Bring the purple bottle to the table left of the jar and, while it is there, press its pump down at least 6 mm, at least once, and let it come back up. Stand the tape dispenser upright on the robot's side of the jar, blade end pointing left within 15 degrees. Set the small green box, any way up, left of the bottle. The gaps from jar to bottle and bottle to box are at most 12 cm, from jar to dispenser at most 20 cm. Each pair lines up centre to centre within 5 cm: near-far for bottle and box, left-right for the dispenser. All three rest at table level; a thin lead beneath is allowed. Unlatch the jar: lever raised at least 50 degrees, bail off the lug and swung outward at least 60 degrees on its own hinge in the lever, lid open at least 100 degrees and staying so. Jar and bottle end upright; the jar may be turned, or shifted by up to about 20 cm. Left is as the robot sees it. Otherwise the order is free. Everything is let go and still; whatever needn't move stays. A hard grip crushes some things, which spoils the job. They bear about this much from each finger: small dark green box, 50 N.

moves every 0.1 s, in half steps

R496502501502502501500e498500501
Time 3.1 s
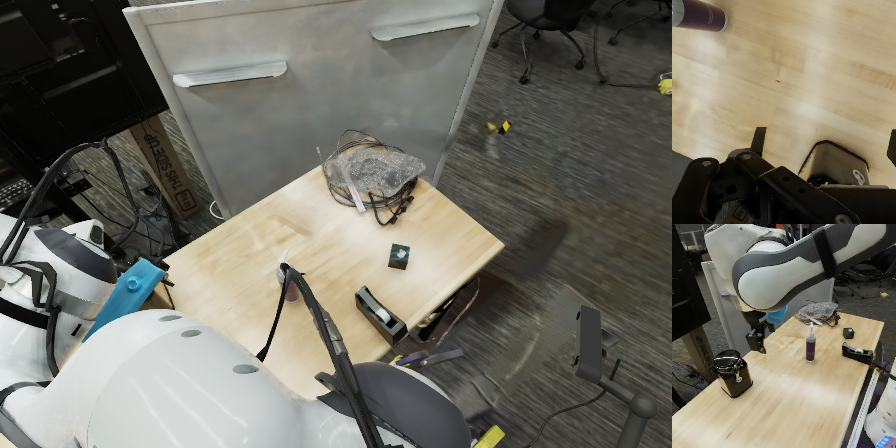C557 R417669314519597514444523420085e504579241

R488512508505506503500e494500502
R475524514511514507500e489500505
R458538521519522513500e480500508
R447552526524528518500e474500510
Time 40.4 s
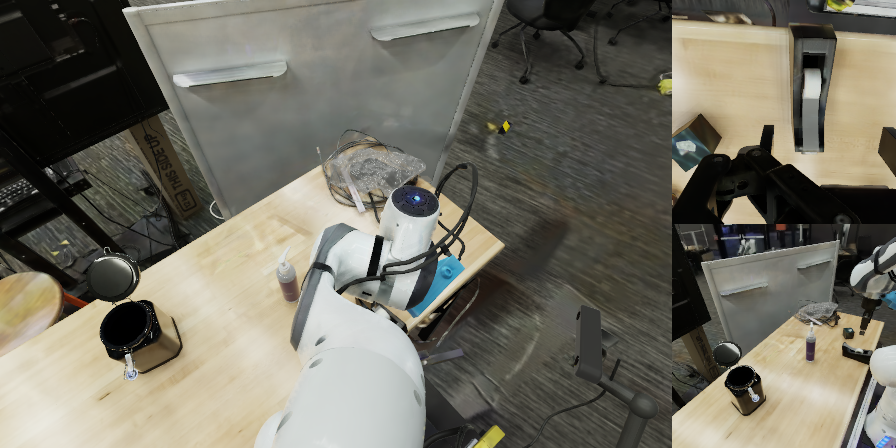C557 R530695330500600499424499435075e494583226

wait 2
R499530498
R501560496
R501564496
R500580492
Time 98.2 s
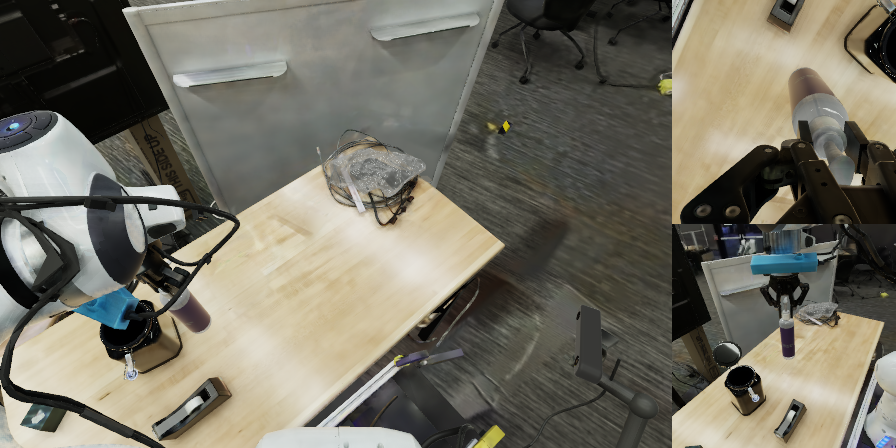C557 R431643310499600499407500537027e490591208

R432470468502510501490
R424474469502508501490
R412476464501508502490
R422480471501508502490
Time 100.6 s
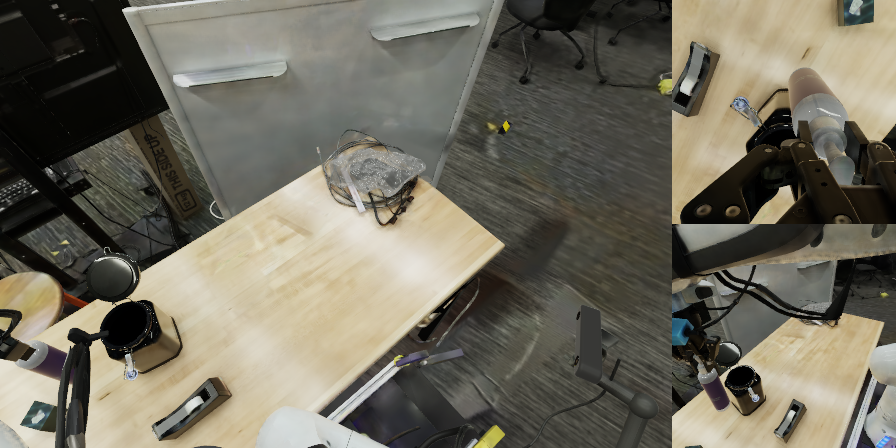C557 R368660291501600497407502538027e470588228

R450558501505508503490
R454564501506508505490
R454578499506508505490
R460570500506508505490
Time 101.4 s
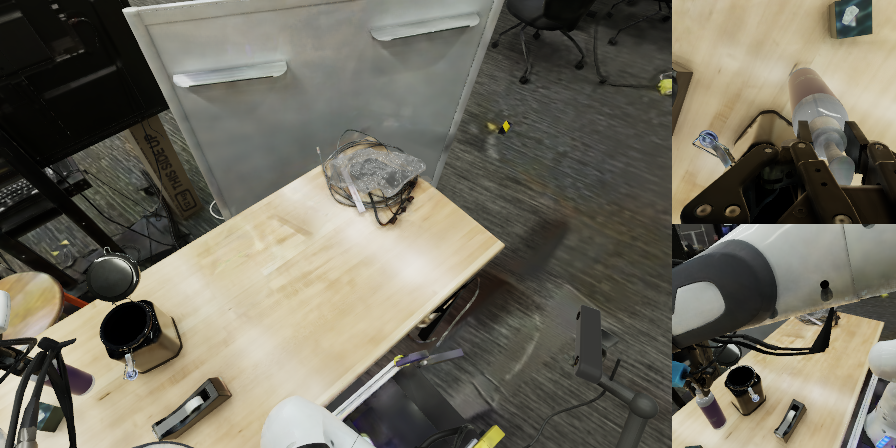C557 R361680289501600497408502539027e462593228

R487576512507504504490
R487564512507504504490
R489554512506504505490
R489546512506502505490
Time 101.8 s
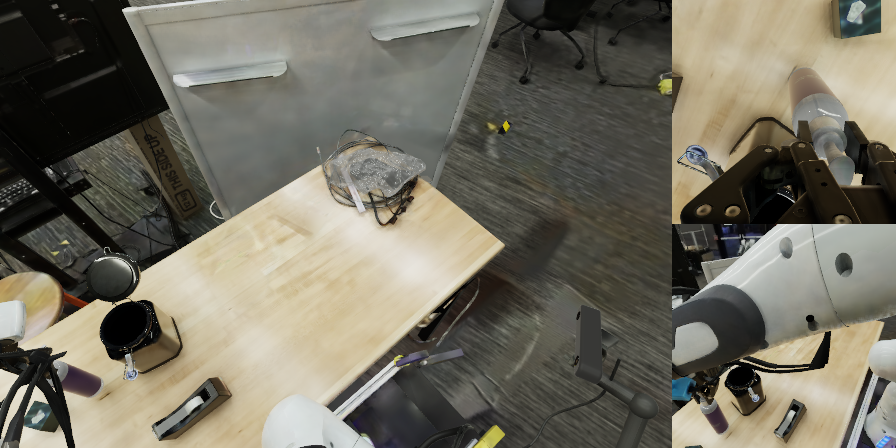C557 R361688289501600497408502540027e459595227

R489540512506502505490
R491536511505502503490
R490534509505502503490
R490532509506502505490
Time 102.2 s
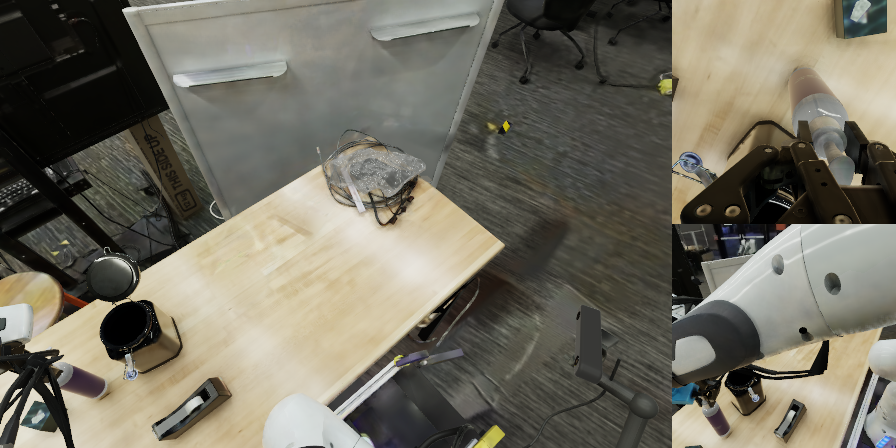C557 R361692289501600497408502540027e457596226

R488532510506502505490
R490530509506502505490
R491524511505502503490
R491518511507502502490
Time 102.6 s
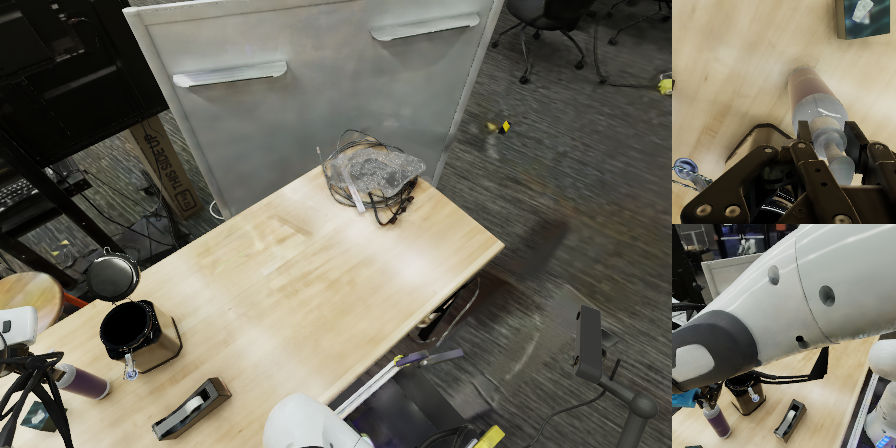C557 R360694289501600497408502540027e457597226

R491514511506502505490
R490512509506502505490
R490512509506502505490
R494510508505502503490
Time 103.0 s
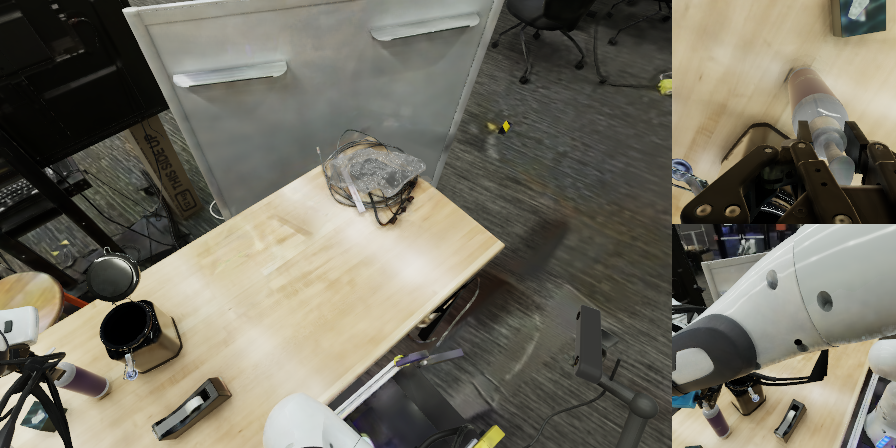C557 R360695290499600498409500540027e456597226

R495508506
R497506503
hold
hold
hold
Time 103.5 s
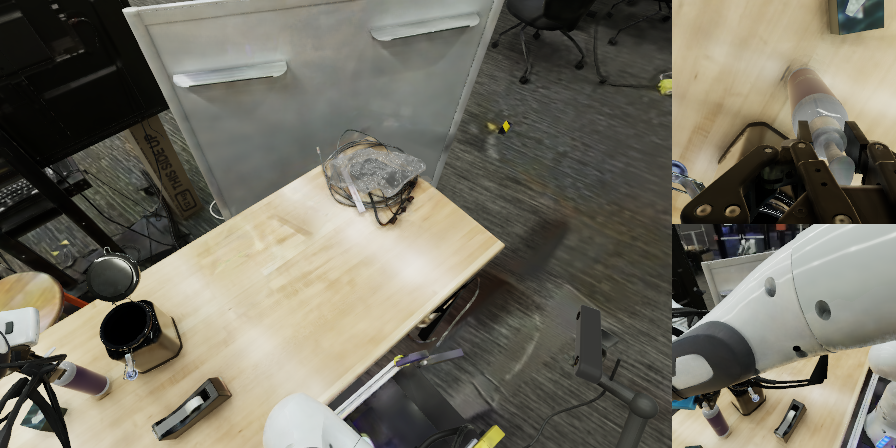C557 R359696290499600499409499541027e456598225

R500502500500500500535
R500502500500500500535
R500502500500500500535
R502502499500500500527
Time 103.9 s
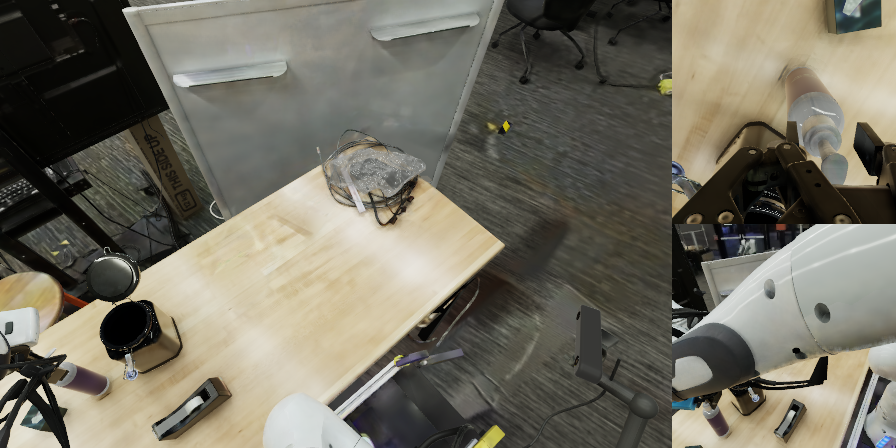C557 R359696290499600500409499541048e456598225

R503500497499500498518
R503500497499500498510
R503500497
R503500497
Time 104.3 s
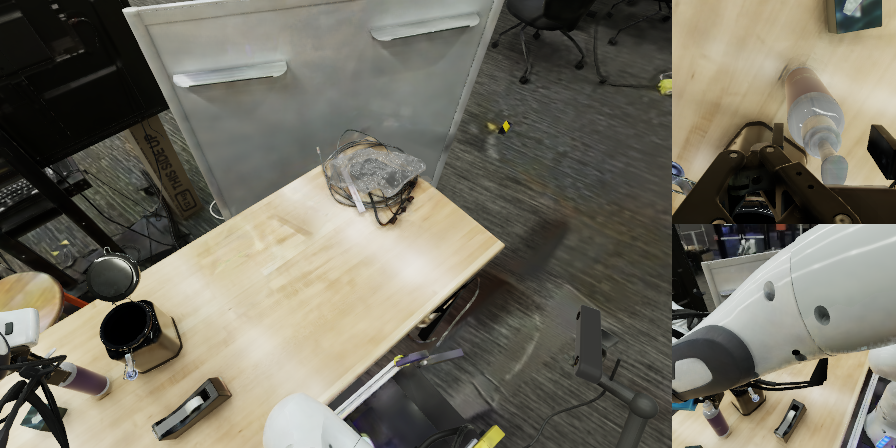C557 R359696290499600500409499541062e456598225

R504498499
R504498499
R504498499
R504498499
R504498499
hold
R502514499
R502528499
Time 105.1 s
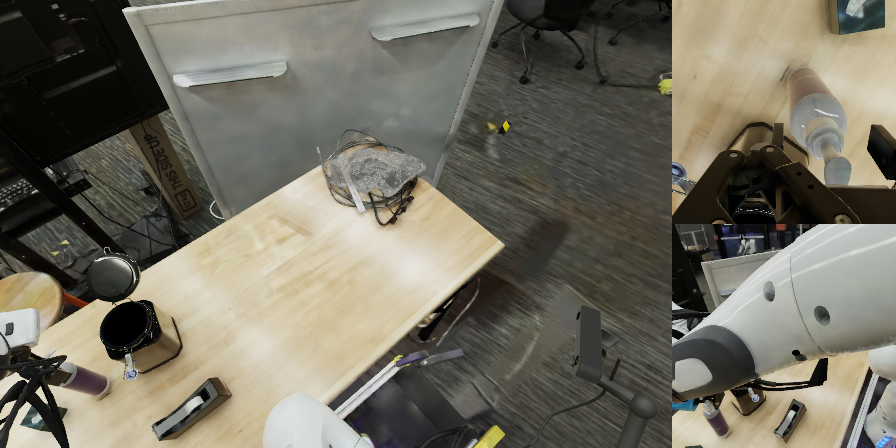C557 R359697290499600500409500541062e455598225

R504538499
R504542501
R501540504
R497530505
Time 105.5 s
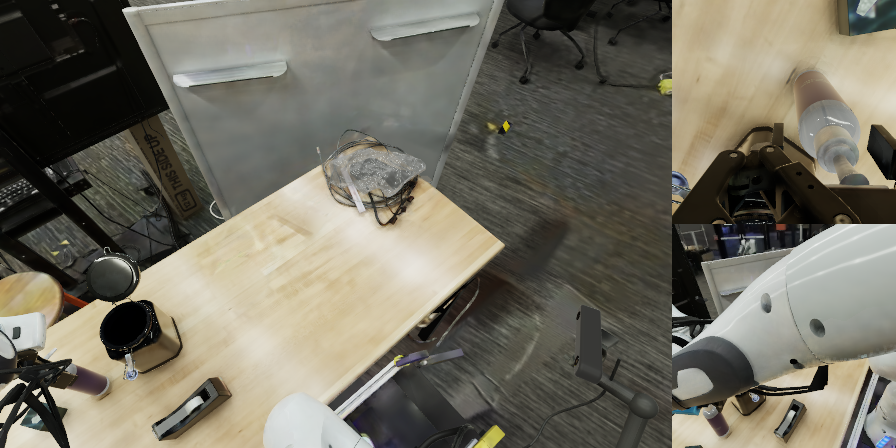C557 R360700289501600499409501541062e455599224

R501534504
R503538503
R505542503
R507544502
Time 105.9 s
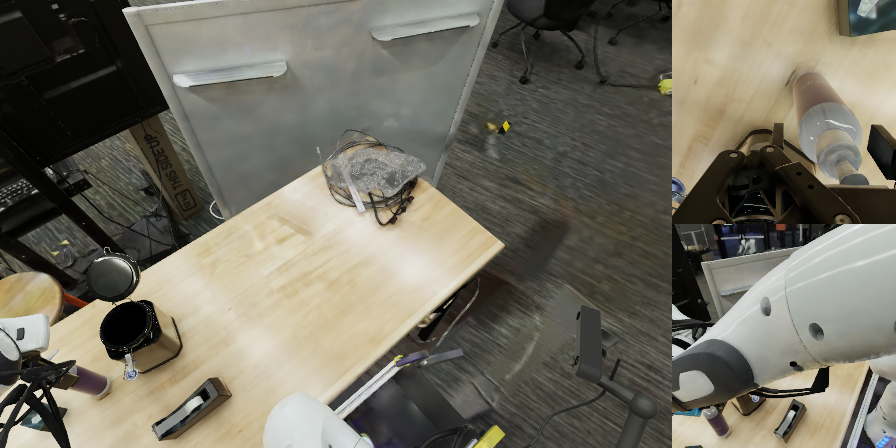C557 R360701289500600499409500541062e455599224

R507544504
R509544502
R511544503
R511544501
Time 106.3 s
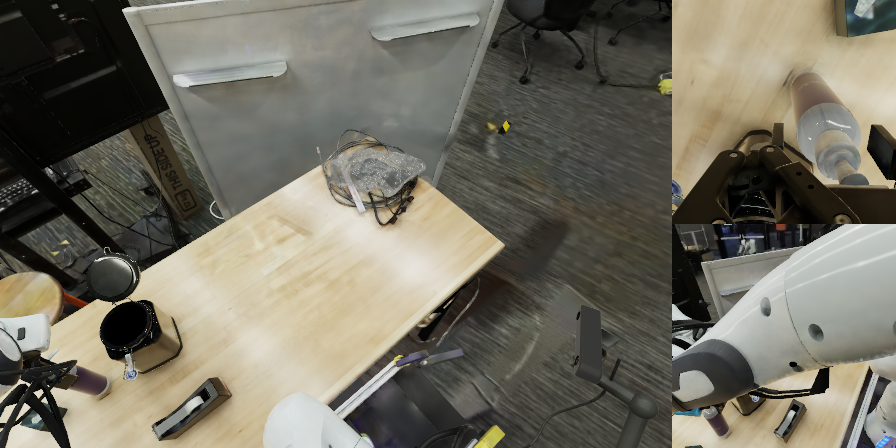C557 R360701289499600499409499541062e455599224

R511544501
R513544500
R513544500
R513544500
R513544500
R513544500
R505512503
R497482505
R497442505
R495404506
R497376505
R498362501
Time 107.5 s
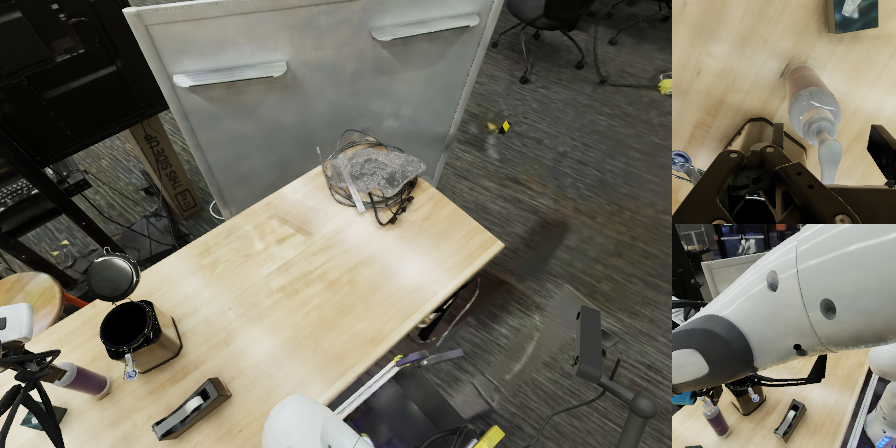C557 R359690290499600499408499540062e456598224

R501366498
R503374495
R505414496
R506450498
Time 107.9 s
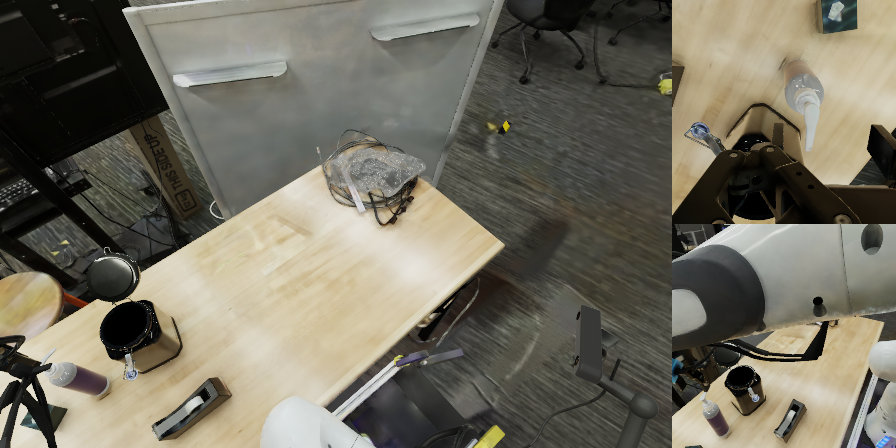C557 R358673290499600500408499539062e459595225

R506478498
R508490500
R506490500
R504490499
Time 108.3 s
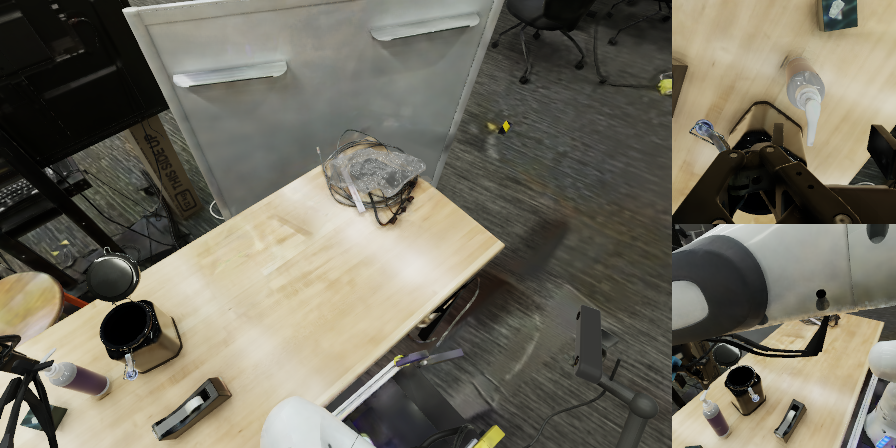C557 R359672290500600500408500540062e460595225

R503492497
R501494498
R501496498
hold
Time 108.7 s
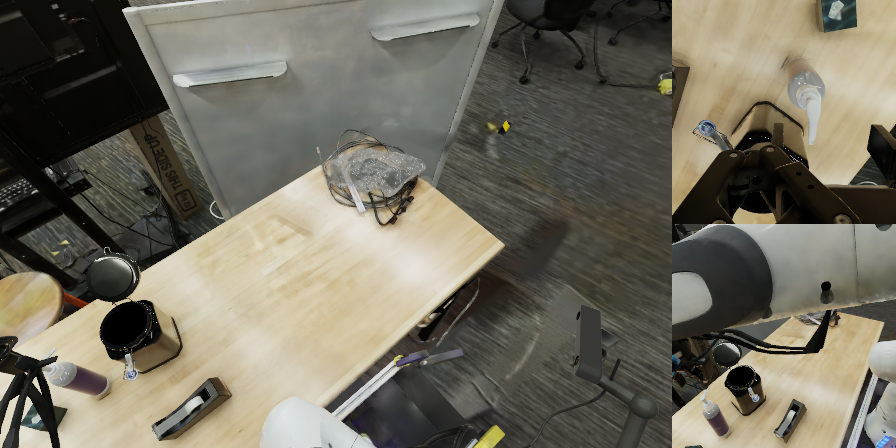C557 R359671290499600500409500541062e461594226

hold
hold
hold
hold
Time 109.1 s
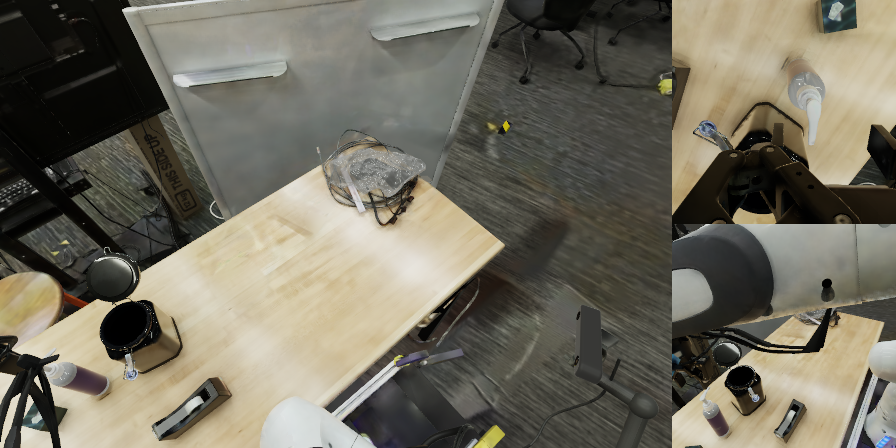C557 R359671290499600499409500541062e461594226

hold
hold
hold
hold
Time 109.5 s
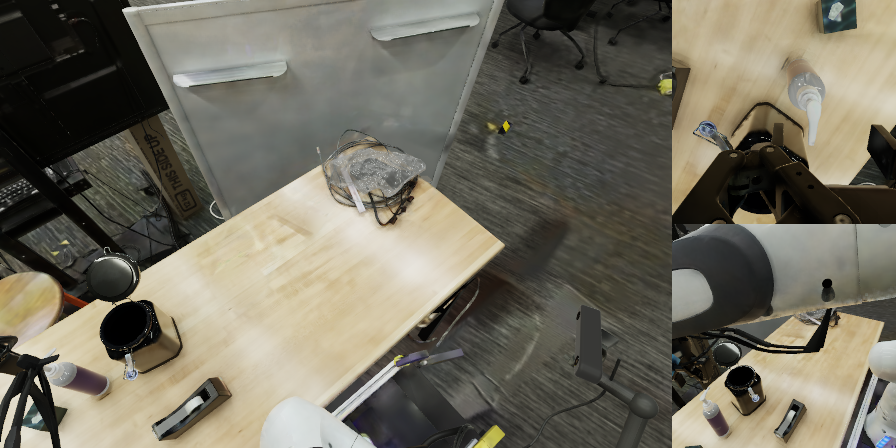C557 R359671290499600499409500541062e461594226

hold
hold
hold
hold
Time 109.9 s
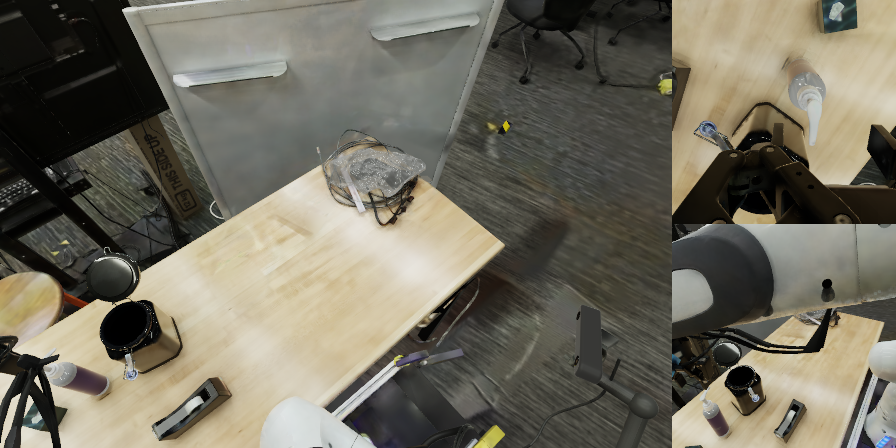C557 R359671290499600499409500541062e461594226

done
